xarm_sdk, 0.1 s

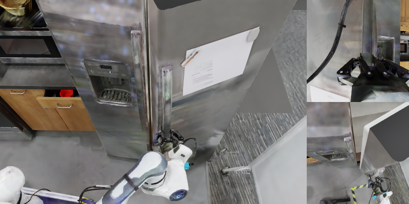R 620 393 283, -22 91 -35, -97 -23 -1, 35. Camera 628 -112 1327, -7 52 -85, 99 13 0
arm.set_servo_cartesian([619.8, 393.0, 283.5, -179.2, 69.4, -75.7])
arm.set_gripper_position(340)

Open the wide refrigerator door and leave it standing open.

arm.set_servo_cartesian([642.0, 363.6, 286.4, -181.7, 69.8, -75.1])
arm.set_gripper_position(0)
